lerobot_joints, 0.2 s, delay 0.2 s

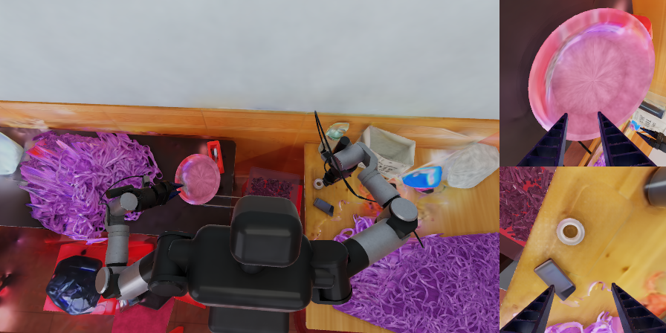R joints -54 -69 54 -89 -79 80 -90, 369 -352 101, -1 0 -100, 53 -85 0, 65. L joints 18 45 19 -103 93 66 60, 295 331 102, 48 -52 -70, 59 -40 70, 37. Camera -1 8 1333, 32 1 -95, 6 -100 1
{"right_j1.pos": -54.0, "right_j2.pos": -69.5, "right_j3.pos": 54.5, "right_j4.pos": -88.9, "right_j5.pos": -78.8, "right_j6.pos": 79.5, "right_j7.pos": -90.5, "right_grip.pos": 63, "left_j1.pos": 18.1, "left_j2.pos": 45.0, "left_j3.pos": 19.2, "left_j4.pos": -102.7, "left_j5.pos": 92.6, "left_j6.pos": 66.2, "left_j7.pos": 59.6, "left_grip.pos": 36}

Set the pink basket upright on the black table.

{"right_j1.pos": -54.0, "right_j2.pos": -69.5, "right_j3.pos": 54.5, "right_j4.pos": -88.9, "right_j5.pos": -78.8, "right_j6.pos": 79.5, "right_j7.pos": -90.5, "right_grip.pos": 64, "left_j1.pos": 33.4, "left_j2.pos": 25.1, "left_j3.pos": 20.3, "left_j4.pos": -109.3, "left_j5.pos": 92.3, "left_j6.pos": 53.5, "left_j7.pos": 59.6, "left_grip.pos": 30}
